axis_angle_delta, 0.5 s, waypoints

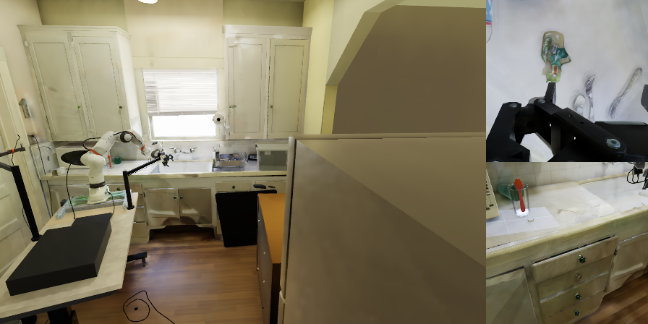R 500 -648 245, 32 -44 -84, 49 -68 54, 84. Camera -2189 -565 1070, 90 -33 -30, -35 -94 0

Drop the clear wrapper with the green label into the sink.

position: 0.1 -0.2 0.0; rotation: -0.80 -0.59 0.10 0.2; gripper: 8.4
